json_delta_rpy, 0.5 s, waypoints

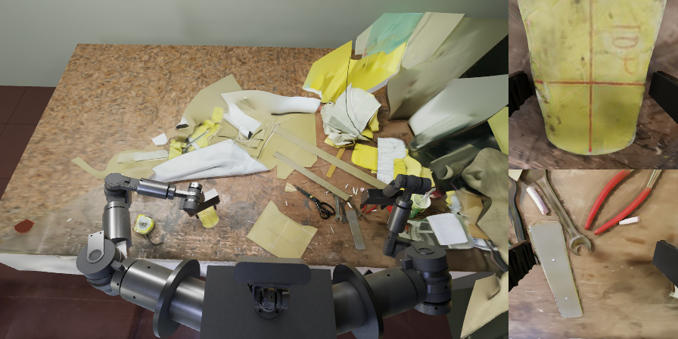R 422 -532 93, 2 2 -100, 0 -100 -2, 96. L 399 300 12, 0 -1 -100, 51 -86 1, 96. Camera -116 38 1419, 48 1 -88, 3 -100 0

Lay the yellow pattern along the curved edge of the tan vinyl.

{"left": {"position": {"x": -1.0, "y": 0.6, "z": 0.0}, "rotation": {"roll": 0.4, "pitch": 0.0, "yaw": 0.0}, "grip": 0.79}}
